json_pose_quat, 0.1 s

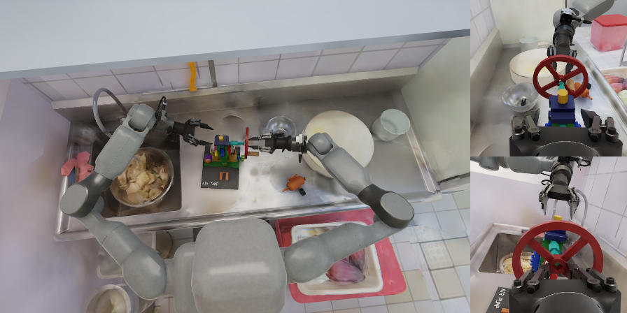R 488 -127 292, 20 95 -24, 97 -15 21, 28. L 514 32 344, -10 -86 -51, -99 13 -2, 68. Camera 75 -44 1285, 34 -2 -94, -10 -100 -2
{"right": {"position": [0.488, -0.127, 0.292], "rotation": [0.331, -0.555, -0.561, -0.518], "gripper": 0.028}, "left": {"position": [0.514, 0.032, 0.344], "rotation": [0.368, 0.568, -0.656, 0.333], "gripper": 0.068}}

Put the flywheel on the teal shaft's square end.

{"right": {"position": [0.486, -0.121, 0.291], "rotation": [0.332, -0.555, -0.563, -0.515], "gripper": 0.000}, "left": {"position": [0.514, 0.032, 0.343]}}
